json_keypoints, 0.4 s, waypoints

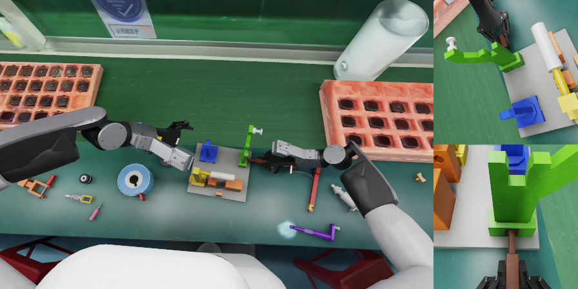R 364 -185 35, 10 74 -67, 99 -14 0, 15. L 380 73 195, 27 -51 -82, -81 34 -47, 67. Camera 142 -32 841, 33 1 -94, 4 -100 0
{"right": {"points": [352.4, -273.2, 115.0, 347.1, -182.6, 34.6, 381.5, -187.3, 34.5]}, "left": {"points": [347.7, 133.3, 293.7, 344.6, 87.2, 174.8, 414.9, 57.8, 215.8]}}

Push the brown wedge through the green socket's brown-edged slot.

{"right": {"points": [353.0, -265.8, 115.4, 354.9, -176.1, 35.1, 374.7, -178.7, 35.1]}, "left": {"points": [347.5, 133.2, 293.7, 344.4, 87.3, 174.7, 415.1, 57.8, 216.0]}}
